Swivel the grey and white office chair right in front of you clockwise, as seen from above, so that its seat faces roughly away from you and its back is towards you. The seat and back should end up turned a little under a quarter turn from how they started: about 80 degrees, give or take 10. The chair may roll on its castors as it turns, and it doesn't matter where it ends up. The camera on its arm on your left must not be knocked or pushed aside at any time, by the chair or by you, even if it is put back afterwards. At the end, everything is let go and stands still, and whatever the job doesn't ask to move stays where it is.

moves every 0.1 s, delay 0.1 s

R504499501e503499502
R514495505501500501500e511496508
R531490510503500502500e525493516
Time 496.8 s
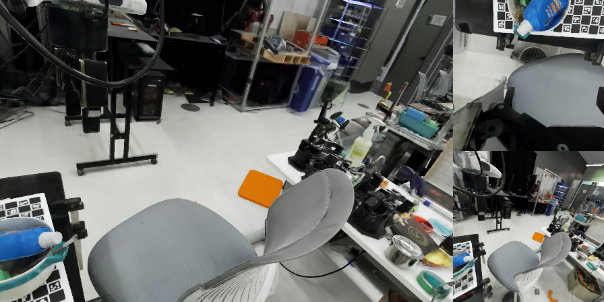C530 R456562348506599484437516576087e363457288

R554485515504501503500e542490526
R577483516506502505500e562489536
R598486514506502506500e580491543
R616492509507503507500e596496545
R628501501507503507500e608505543
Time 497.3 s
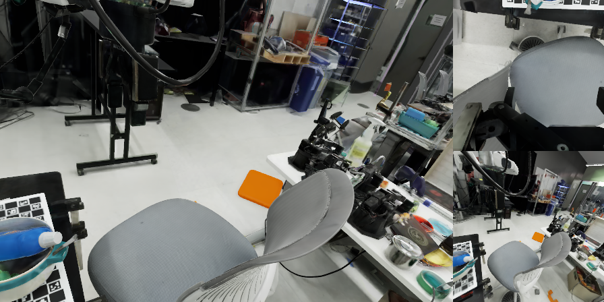C530 R480555350505599491439510578087e379455296

R636510490507504506500e614515537
R600512491505503505500e587516527
R600518483504503504500e585524522
R598521475504502503500e583531514
R603524464504502502500e585538508
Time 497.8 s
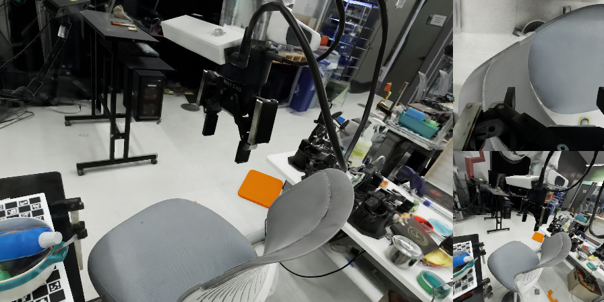C530 R516559343501600496443504582087e407459304

R601528455504503502500e583543503
R588531454503502502500e574544499
R570528462503502502500e561541498
R548520477502501502500e543531499
R528509492e526520500
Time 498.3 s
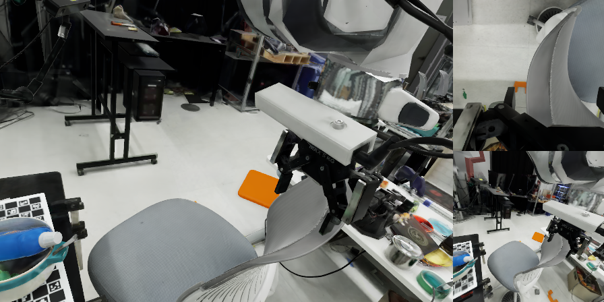C530 R546569325501600498446502584087e430470305

R514500501
R505495505
R502494504
R500496504
R500498503
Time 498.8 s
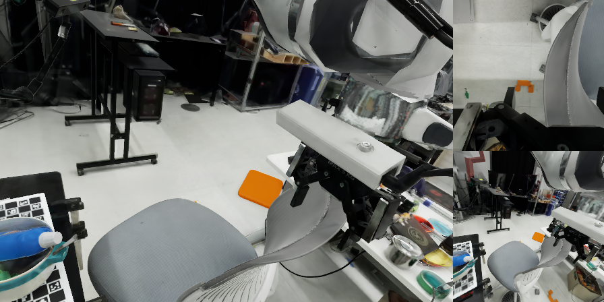C530 R552571323501600498447502585087e436474304

R500499503
R501500502
hold
hold
hold
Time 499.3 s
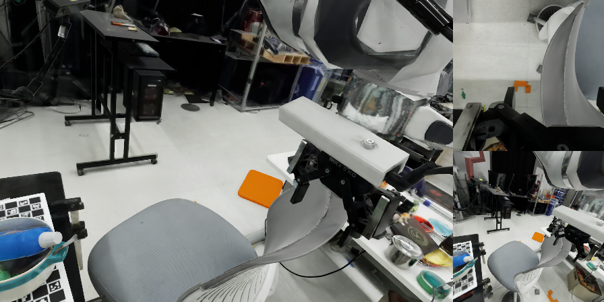C530 R552570324499600500446500584087e436475305

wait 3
R499513500
R499527500
R499541500
R500550500
R499546500
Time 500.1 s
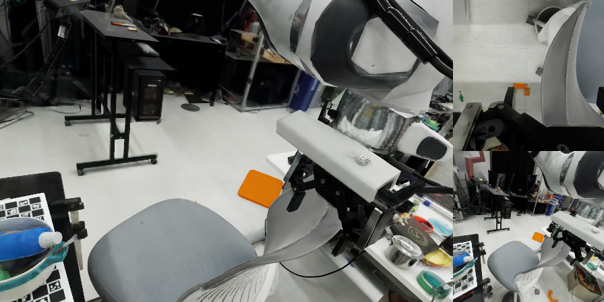C530 R552577324498600499446499584087e438477305

R499542499501500498476
R499537499501500498476
R499528498500500498479
R499521498500500498489
R498512498500500497460
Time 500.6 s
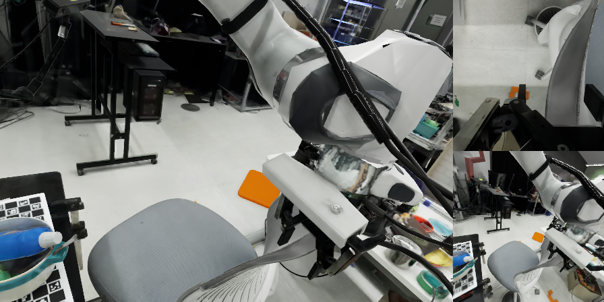C530 R552592324497600500446499584064e443481306

R498506497500501497460
R494502496500502497460
R491502493500503498460
R484504485499507498460
R477504480498510498460
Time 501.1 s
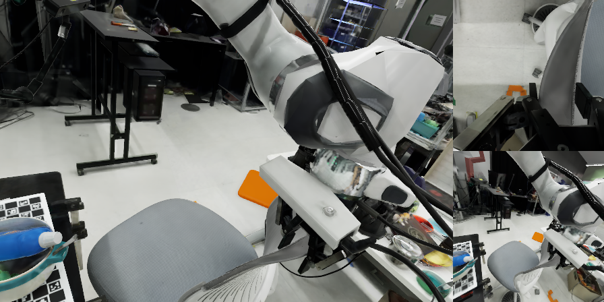C530 R551593327497600502446497584044e443481306

R464505476498515498460
R453505473497519498460
R458505475497517497490
R453505477497518497490
R449505478497520497490
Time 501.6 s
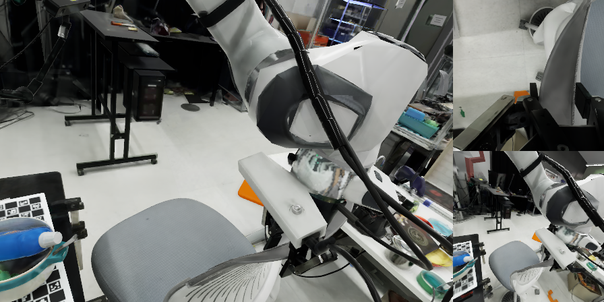C530 R543593323497600502458497591043e437475305

R450505479497519497490
R445504481497521498490
R442504483497522498490
R445504485497520498490
R443504488497521497490
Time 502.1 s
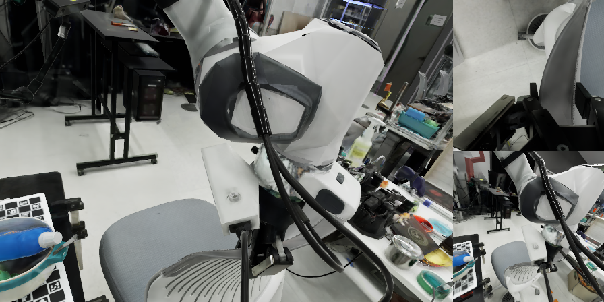C530 R528593321497600502478497598043e427468303

R441504491497521497490
R444504492497520497490
R443504495497521498490
R441504498497521498490
R446504498497520498490
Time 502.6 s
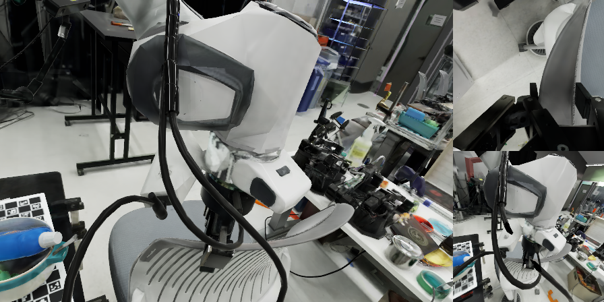C530 R513593321497600503500497600043e416462302

R444504502497520498490
R443504505497521498490
R447504505497519498490
R446504509497520498490
R445504512497520498490
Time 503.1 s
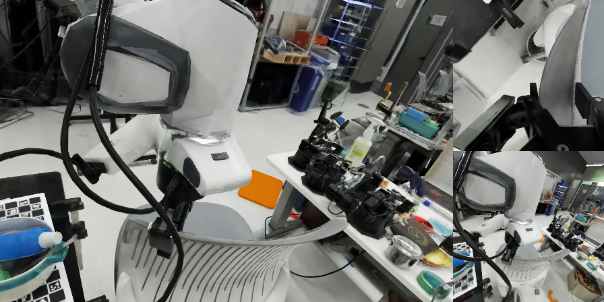C530 R497592325497600503523498597043e405458301

R449504511496519498490
R448504515496519498490
R448504518496520498490
R452504517497518498490
R452504520497519498490
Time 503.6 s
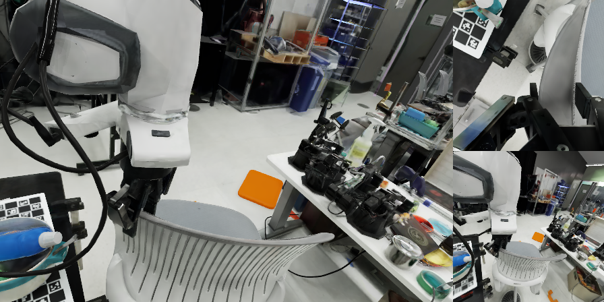C530 R483592333498600503544498590043e396455300

R453505523497520498490
R456505521497519499490
R457505525498519499490
R458505527498520499490
R462505525498518500490
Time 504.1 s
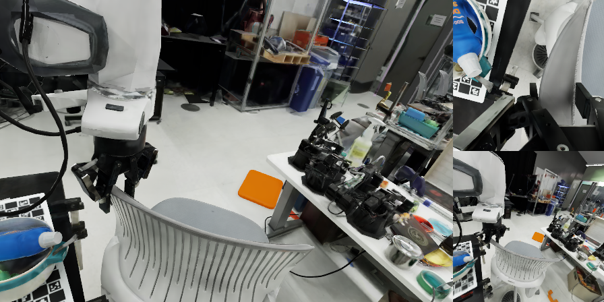C530 R471592343499600502562499579043e388454300

R467505522498516500490
R474505514499512500490
R479505508499509500490
R484505502499506500490
R486505499499505500490
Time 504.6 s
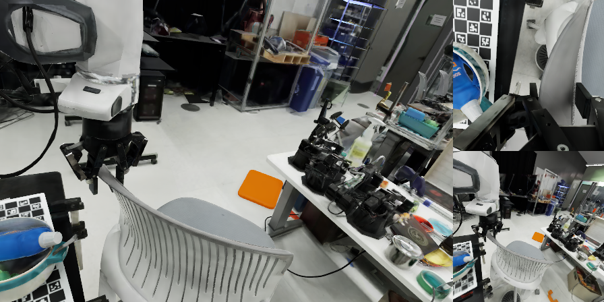C530 R464592351500600501573499568043e386454301

R487503497499504500540
R488502496499503500540
R488493496499503500540
R490483497499502500537
R491464497499502499528
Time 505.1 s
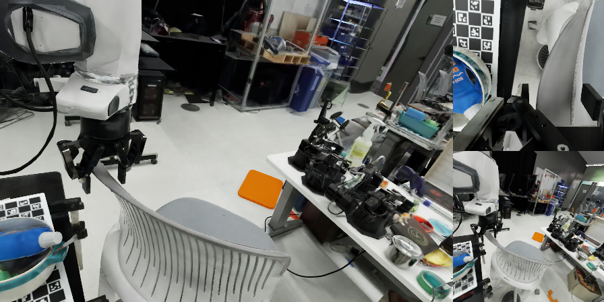C530 R463592352499600501574500567063e384454301

R492447498500502499519
R493439499500502498510
R492437498
R492448497
R492460496
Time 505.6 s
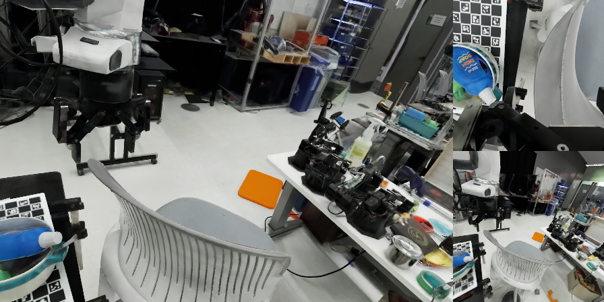C530 R463575352499600500574501567087e374455297

R492477496
R493489496
R493497497
R494500497
R494500497
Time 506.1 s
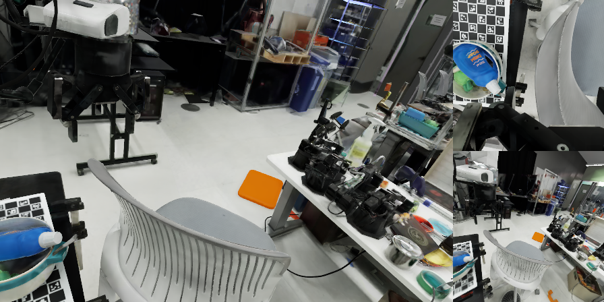C530 R462567352500600500575500567087e368456294

R495500498
R495500498
R496500498
R497500498
R498500498
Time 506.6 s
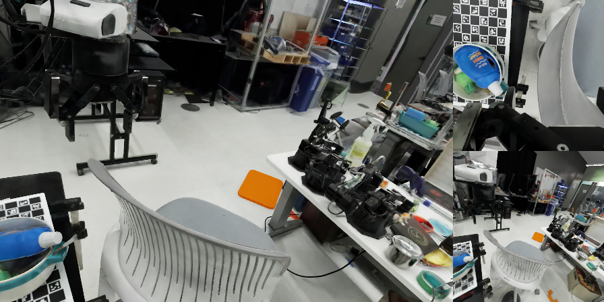C530 R461567351499600500575500567087e367456293

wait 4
R502501501
R502501501
R502501501
R502501501
R502501501
R502501501
R502501501
R502501501
R502501501
R502501501
hold
hold
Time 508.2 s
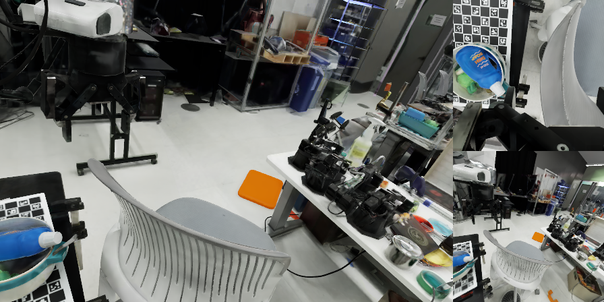C530 R461568351500600500575500566087e366456293

hold
hold
hold
hold
hold
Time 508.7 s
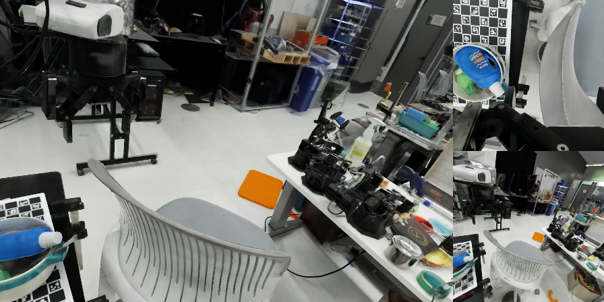C530 R461568351500600500575500566087e367456293

hold
hold
hold
hold
hold
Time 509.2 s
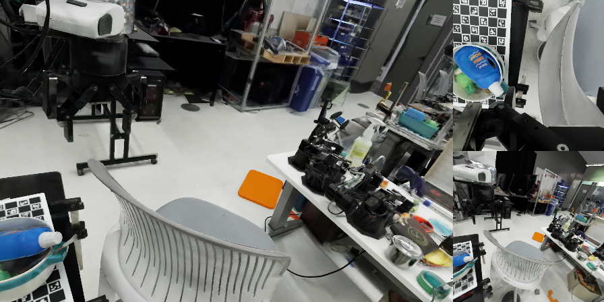C530 R461567351500600500575500566087e367456293

hold
hold
hold
hold
hold
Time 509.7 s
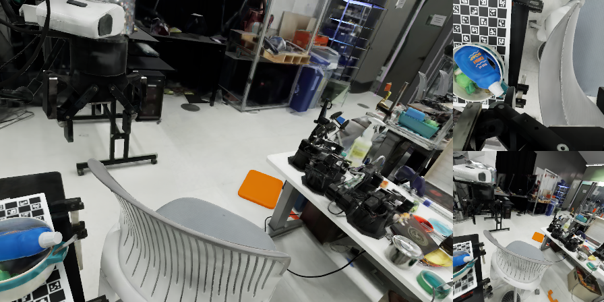C530 R461568351500600500575500566087e367456293

done
